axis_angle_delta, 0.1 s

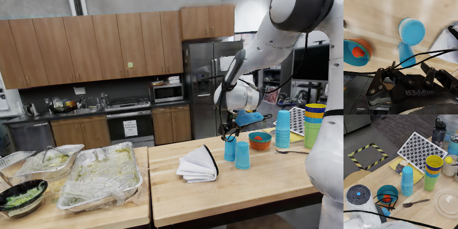R 562 -58 115, 26 4 -96, -14 99 0, 88. Camera -206 426 506, 94 -23 -26, -26 -96 -10

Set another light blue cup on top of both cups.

position: 0.0 -2.4 7.4; rotation: -0.18 0.61 -0.77 1.0; gripper: 8.7
